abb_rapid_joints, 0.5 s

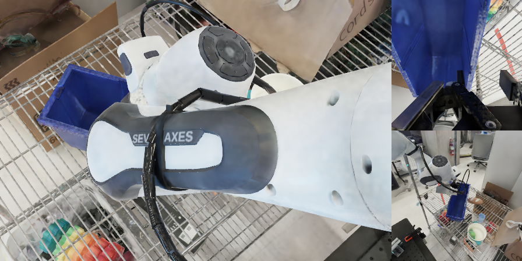R joints 27 34 -7 -109 51 168 -64, 702 223 188, 44 28 -86, -60 80 -5, 50. Camera 337 332 855, 38 -28 -88, -60 -80 0
MoveAbsJ [26.9,33.8,-7.3,-108.5,51.1,168.3,-64.3], vmax, fine, tool0;
g_MoveTo 50.2;

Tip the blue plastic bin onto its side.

MoveAbsJ [29.4,26.6,-7.5,-120.0,60.3,175.2,-72.3], vmax, fine, tool0;
g_MoveTo 50.1;
